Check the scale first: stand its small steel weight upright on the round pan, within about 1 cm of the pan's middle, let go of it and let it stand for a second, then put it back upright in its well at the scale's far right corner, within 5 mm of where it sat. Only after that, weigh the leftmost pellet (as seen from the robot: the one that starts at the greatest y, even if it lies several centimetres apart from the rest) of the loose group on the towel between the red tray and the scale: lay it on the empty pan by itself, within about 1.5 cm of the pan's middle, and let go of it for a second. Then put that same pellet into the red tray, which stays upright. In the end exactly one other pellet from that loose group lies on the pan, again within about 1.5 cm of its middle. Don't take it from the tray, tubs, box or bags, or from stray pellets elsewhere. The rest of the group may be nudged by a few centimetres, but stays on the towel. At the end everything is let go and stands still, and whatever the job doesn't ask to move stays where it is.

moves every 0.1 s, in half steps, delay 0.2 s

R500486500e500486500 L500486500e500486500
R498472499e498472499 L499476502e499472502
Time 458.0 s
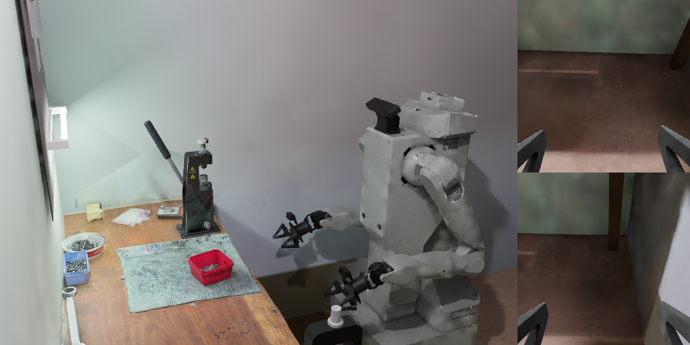C520 R525774770413534464462502593089e675766824 L570778660413538468464498593089e716765722 E500529

R499458497e499462497 L499462502e499462502
R499456497e499460497 L501462503e500458500
R498454499e499456497 L500460504e500456500
R498454499e498456499 L499458504e499456502
R498454499e498456499 L499458502e499456502
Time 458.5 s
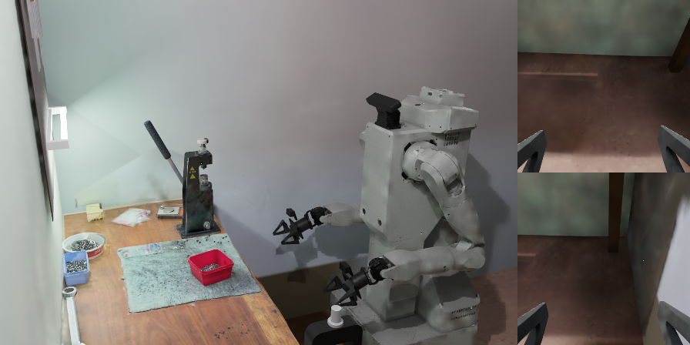C520 R525768770413534464462502593089e675760824 L569773660413538468464498593089e716760722 E500529

R498452499e498456499 L499458502e499454502
R499452497e499456497 L501458503e500454500
R499452497e499456497 L500458504e500454500
R499454497e498456499 L499458504e499456502
R499454497e500456500 L499458502e499454502
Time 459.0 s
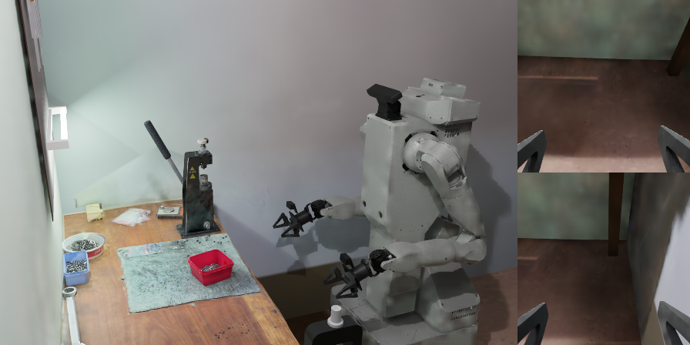C520 R525759770413534464462502593089e675752824 L569764660413538468464498593089e716751722 E500529

R498454499e501454498 L499458502e499454502
R500454500e501454498 L500458504e500454500
R500456500e500456500 L500460504e500456500
R498456499e500456500 L499460502e499456502
R499454497e498456499 L499458502e499456502
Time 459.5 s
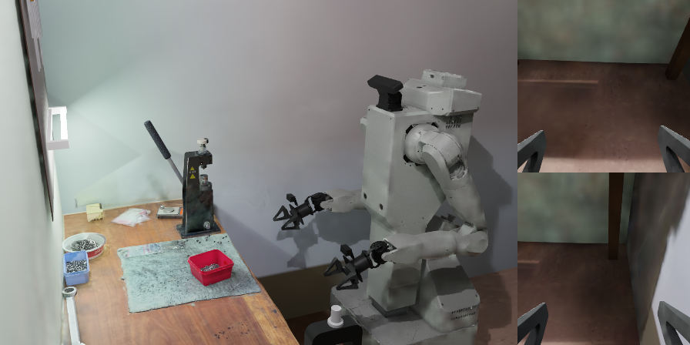C520 R525751770413534464462502593089e675743824 L569755660413538468464498593089e716743722 E500529

R499454497e501454498 L501458503e499454502
R500456500e500454500 L501460503e499454502
R500456500e500456500 L499460504e499454502
R501456498e500456500 L499460502e500456500
R499454497e499456497 L499458502e500456500
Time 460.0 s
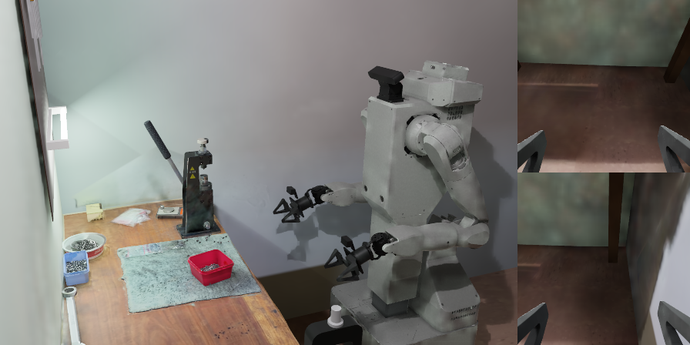C520 R525742770413534464462502593089e675734824 L569746660413538468464498593089e716734722 E500529

R499454497e499456497 L500460504e499454502
R499454497e499456497 L500460504e499454502
R499454497e500456500 L501460503e499454502
R499454497e498456499 L499458502e500454500
R500454500e500454500 L499460504e500454500
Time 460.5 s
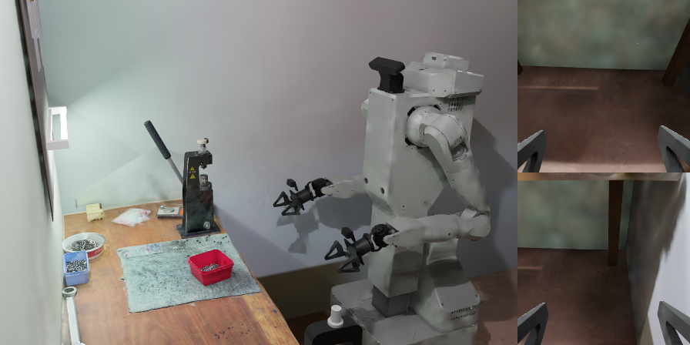C520 R525733770413534464462502593089e675725824 L569738660413538468464498593089e716725722 E500529

R500456500e501454498 L499458502e499454502
R499456497e500456500 L501460503e499456502
R499456497e498456499 L500460504e499456502
R499456497e500456500 L501460503e500456500
R500456500e501454498 L499458502e499454502
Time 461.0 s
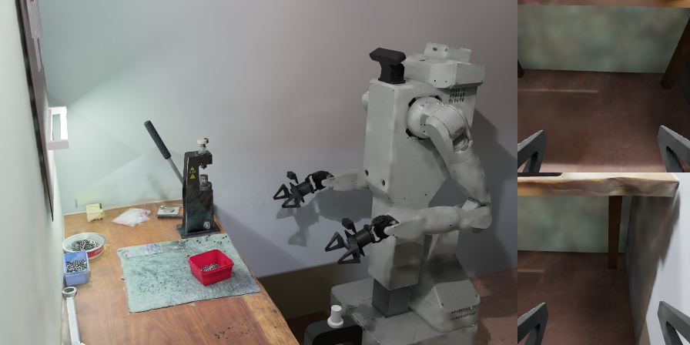C520 R525724770413534464462502593089e675717824 L569729660413538468464498593089e716716722 E500529

R500456500e501454498 L499458502e499454502
R501454498e500456500 L499458504e499454502
R498454499e498456499 L500460504e500456500
R498454499e498456499 L501460503e500456500
R501456498e500456500 L501460503e499454502
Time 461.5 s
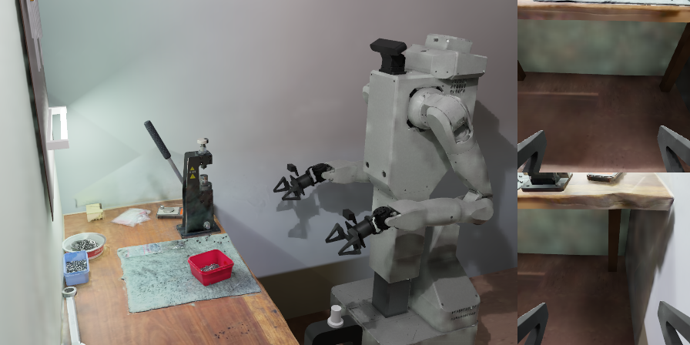C520 R525716770413534464462502593089e675708824 L569720660413538468464498593089e716708722 E500529

R501456498e500454500 L499458502e499454502
R500456500e501454498 L499458502e499454502
R500454500e501456498 L499458502e500454500
R501454498e500456500 L500460504e500456500
R498456499e498456499 L500460504e499456502
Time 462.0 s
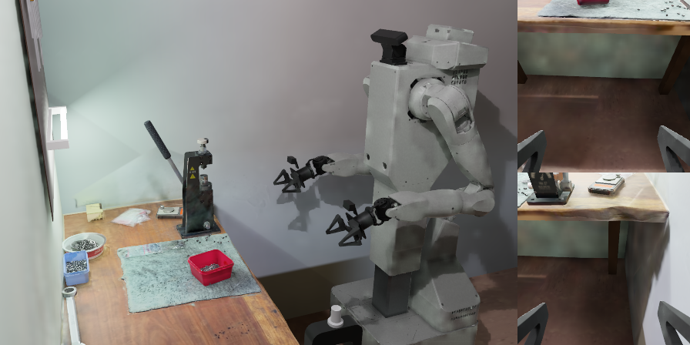C520 R525707770413534464462502593089e675699824 L569711660413538468464498593089e716699722 E500529

R498454499e498456499 L499458502e499454502
R500454500e500454500 L499458502e499454502
R500454500e500454500 L499458502e500454500
R501456498e500456500 L500460504e500454500
R498456499e498456499 L500460504e500456500
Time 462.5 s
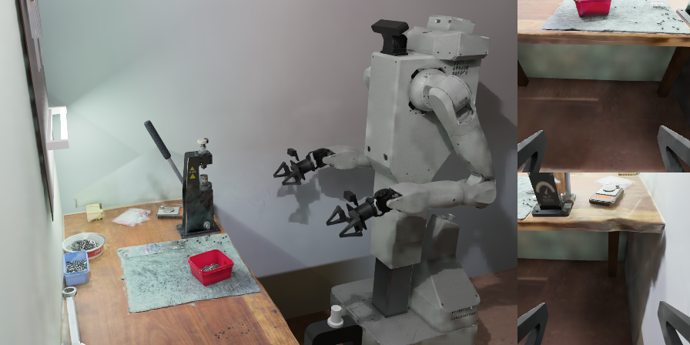C520 R525699770413534464462502593089e675691824 L569703660413538468464498593089e716691722 E500529

R498456499e498456499 L501460503e499456502
R501454498e501454498 L499458502e499454502
R501456498e501454498 L499458502e499454502
R501456498e500454500 L499458502e499454502
R500454500e500456500 L501460503e499456502
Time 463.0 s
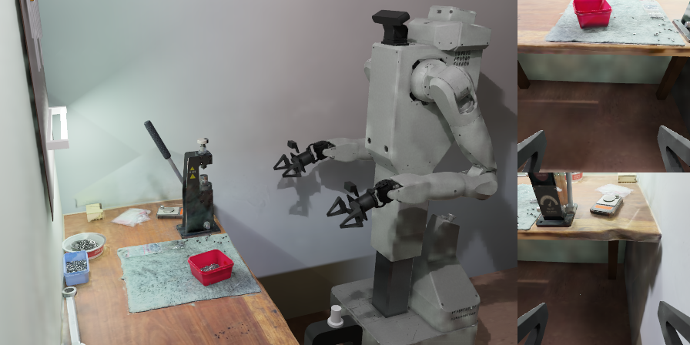C520 R525690770413534464462502593089e675683824 L569695660413538468464498593089e716682722 E500529

R500454500e500456500 L501460503e500456500
R499456497e500456500 L501460503e500456500
R499454497e498454499 L499458504e499454502
R500454500e500454500 L499458504e499454502
R500454500e500454500 L501458503e499454502
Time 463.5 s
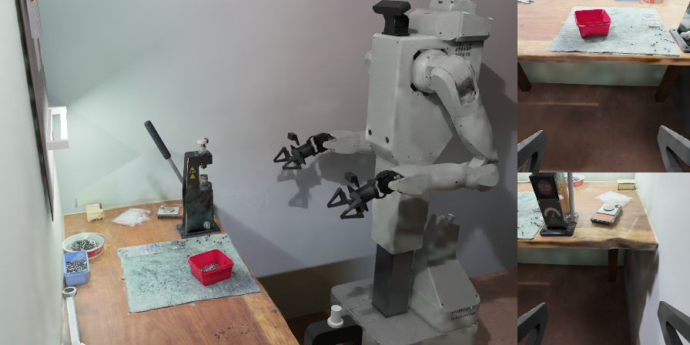C520 R525681770413534464462502593089e675673824 L569685660413538468464498593089e716673722 E500529

R501468498e500468500 L501472503e500468500
R501482498e501482498 L499486504e500482500
R500492500e501492498 L500498504e499492502
R498496499e498496499 Le499494502
R498496499e498496499 Le499496502
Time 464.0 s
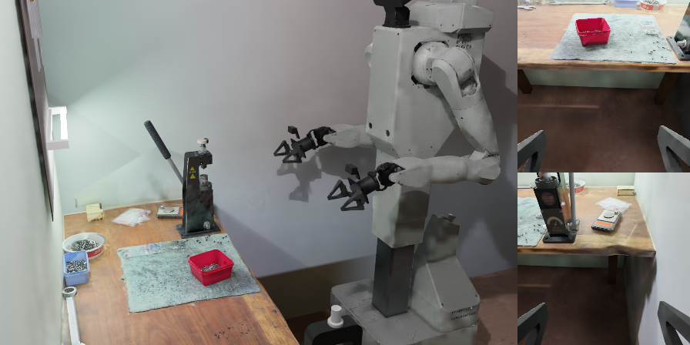C520 R525674770413534464462502593089e675667824 L569679660413538468464498593089e716667721 E500529

Re500496500 Le500496500
hold
hold
hold
hold
hold
hold
hold
hold
hold
L500496500
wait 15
B504503502
B508506504
B511509506
B514512507
B515513508
B515513508
B515513508
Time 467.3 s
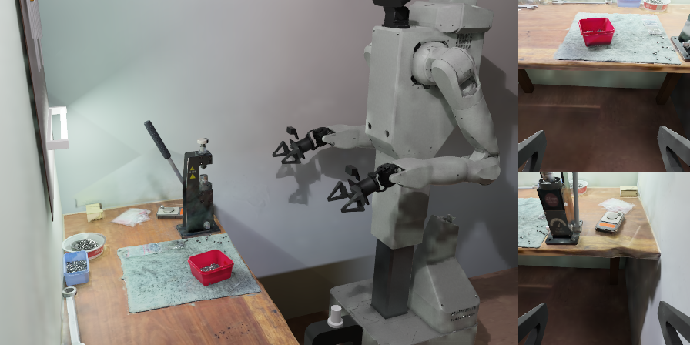C520 R524674766413534463461502592089e673667821 L569679656414538467463498593089e715666720 E500529

B515513508
B515513507
B515513507
B515514507
B515514508
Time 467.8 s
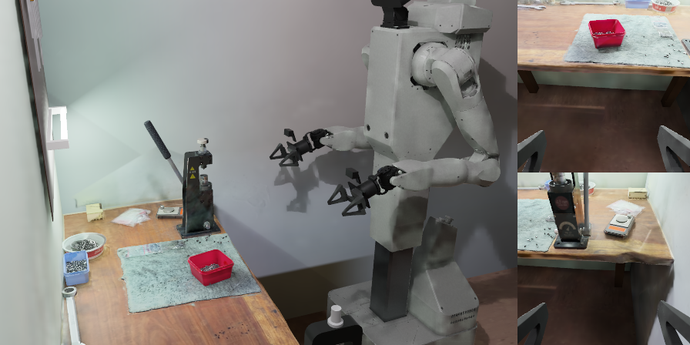C520 R521674758414534461459502591089e669667816 L568679649414538465461498592089e713666715 E500529

B515514508
B515513508
B515513508
B515513508
B515513508
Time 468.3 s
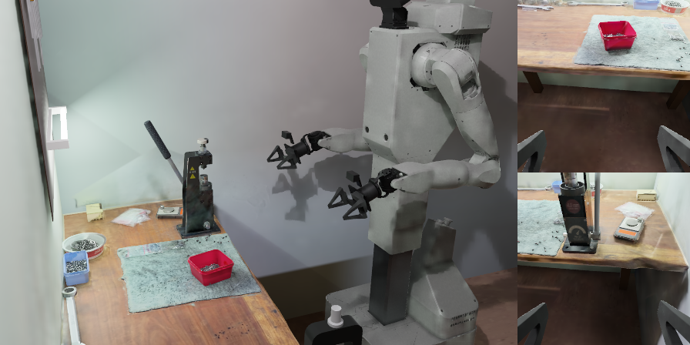C520 R518674750415534460458502591089e665667811 L568679642415538463460498591089e711666711 E500529

B515513508
B515513507
B515513507
B515513507
B515513508
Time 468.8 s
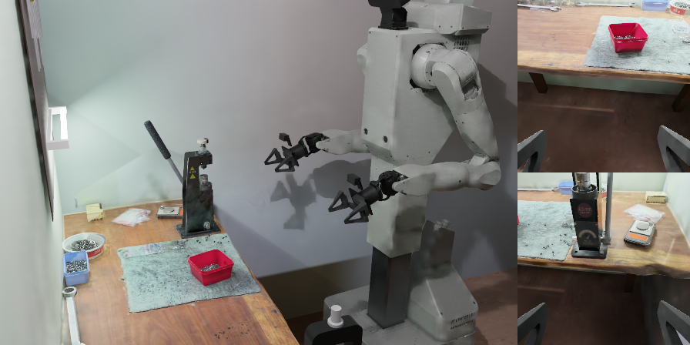C520 R515674741416534458456502590089e661667806 L568679634416538461458498591089e709666706 E500529

B515513508
B515513508
B515513508
B515513508
B515513508
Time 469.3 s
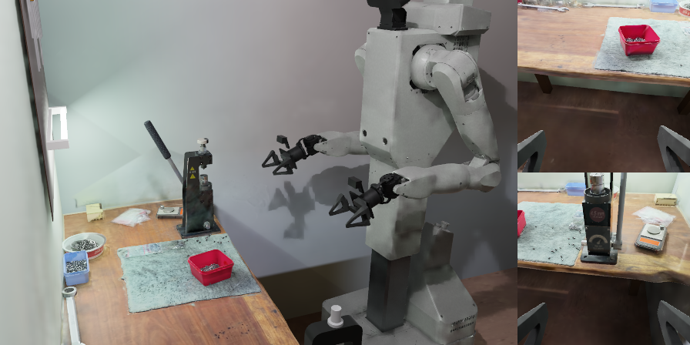C520 R513674733417534456454502589089e658667800 L568679627417538460456498590089e708666702 E500529

B515514508
B515514508
B515514507
B515513507
B515513508
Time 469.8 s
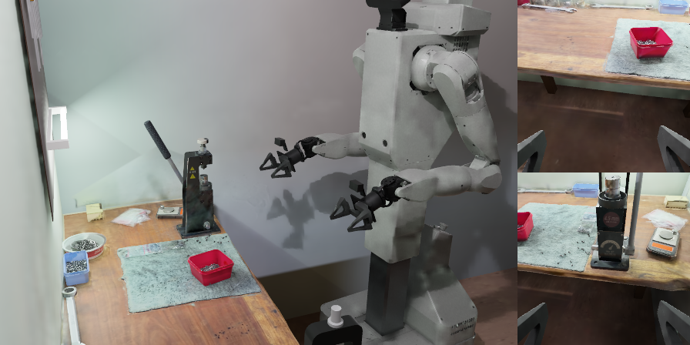C520 R511674724418534454452502588089e654667795 L568679619418538458454498589089e706666698 E500529

B515513508
B515513508
B515513508
B515513507
B515513507
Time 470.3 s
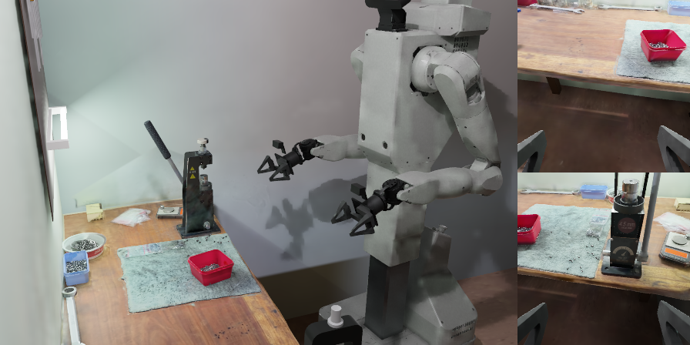C520 R509674715419534453450502587089e651667789 L568679612419538456452498588089e705666693 E500529

B515513507
B515513508
B515513508
B515513508
B515513508
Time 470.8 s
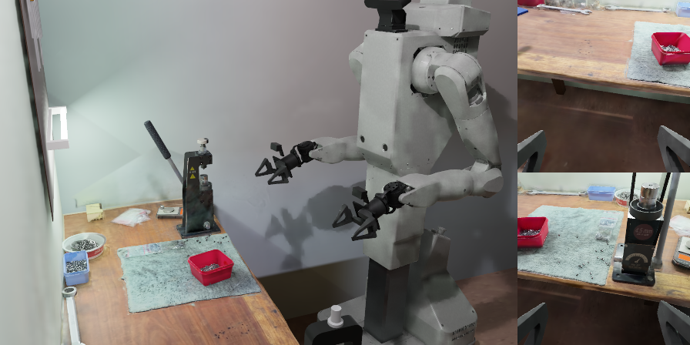C520 R507674708419534451449502586089e648667784 L568679606419538455451498587089e703666689 E500529

B516513508
B516513508
B516513508
B515513507
B515513507
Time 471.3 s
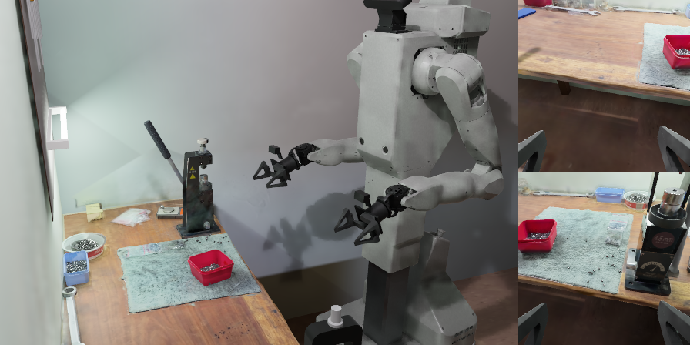C520 R505674698421534449447502585089e644667777 L569679597420538453448498586089e702666684 E500529

B515513508
B515513508
B515513508
B515513508
B515513507
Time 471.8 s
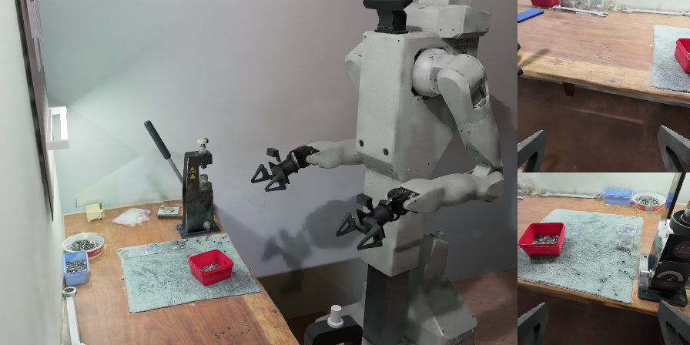C520 R504674689422534448445502583089e641667771 L569679590421538451447498585089e701666679 E500529

B515513507
B515513508
B515513508
B515513508
B515513508
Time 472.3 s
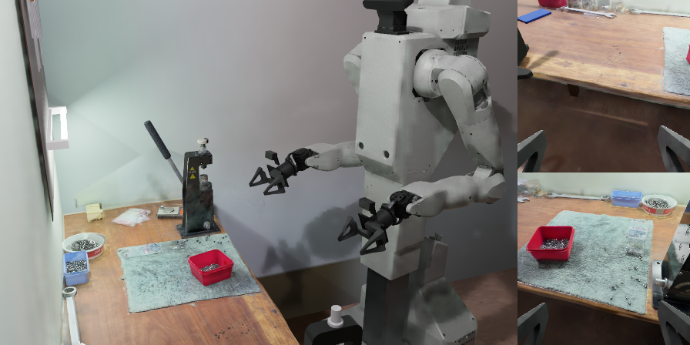C520 R503674681423534446443502582089e638667766 L570679583422538450445498584089e699666674 E500529

B515513508
B516513507
B516513507
B516513508
B515513508
